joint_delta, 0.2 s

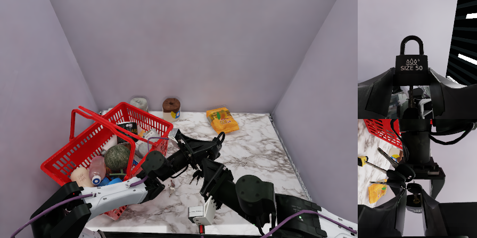R joints 71 54 59 -26 24 -93, 192 -47 342, 64 69 -33, 9 37 93, 25. L joints -49 87 46 59 10 -104, 253 -77 351, 48 -82 30, 0 34 94, 57. Camera -79 30 826, 70 1 -72, 2 -100 1

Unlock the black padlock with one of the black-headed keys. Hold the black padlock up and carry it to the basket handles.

R480496502500485493487 L500500500500499500483
